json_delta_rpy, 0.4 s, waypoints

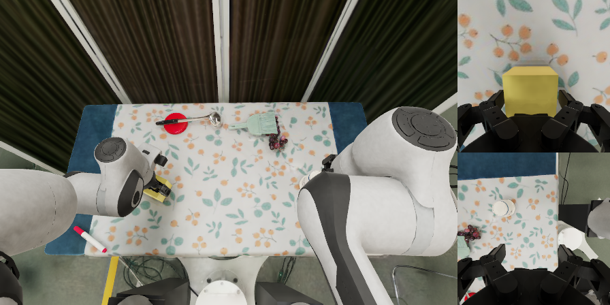R 327 -250 299, -2 2 -100, -100 3 2, 85. L 400 236 53, 0 -1 -100, -41 -91 1, 85. Camera 186 -39 882, 39 3 -92, 4 -100 -1

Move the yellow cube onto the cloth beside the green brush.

{"left": {"position": {"x": 6.9, "y": 0.6, "z": -4.4}, "rotation": {"roll": 0.8, "pitch": 0.0, "yaw": 0.6}, "grip": 0.53}}
